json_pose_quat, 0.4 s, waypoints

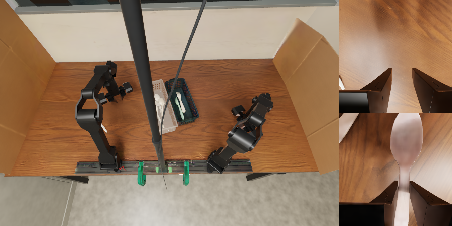R 197 -418 69, 0 -1 -100, -91 -41 0, 12. L 355 264 101, 1 0 -100, 49 -87 1, 25. Camera -171 -39 915, 48 1 -88, 1 -100 -1
{"right": {"position": [0.197, -0.418, 0.069], "rotation": [0.003, 0.840, -0.543, 0.001], "gripper": 0.012}, "left": {"position": [0.355, 0.264, 0.101], "rotation": [0.004, 0.967, 0.254, 0.006], "gripper": 0.025}}

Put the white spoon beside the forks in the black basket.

{"right": {"rotation": [0.003, 0.840, -0.542, 0.002], "gripper": 0.000}, "left": {"position": [0.272, 0.406, 0.074], "rotation": [-0.003, 0.939, 0.343, 0.007]}}
